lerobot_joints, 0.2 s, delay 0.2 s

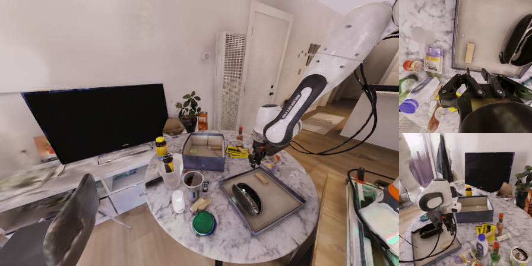R joints 7 16 -7 -147 6 165 7, 446 -8 91, 0 -1 -100, 22 97 -1, 42. Camera 260 602 582, 65 -61 -45, -69 -72 -2
{"j1.pos": 7.2, "j2.pos": 16.0, "j3.pos": -6.9, "j4.pos": -146.9, "j5.pos": 5.6, "j6.pos": 164.6, "j7.pos": 7.4, "grip.pos": 47}

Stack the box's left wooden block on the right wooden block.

{"j1.pos": 10.3, "j2.pos": 18.4, "j3.pos": -8.0, "j4.pos": -126.7, "j5.pos": -7.1, "j6.pos": 148.9, "j7.pos": 2.2, "grip.pos": 47}
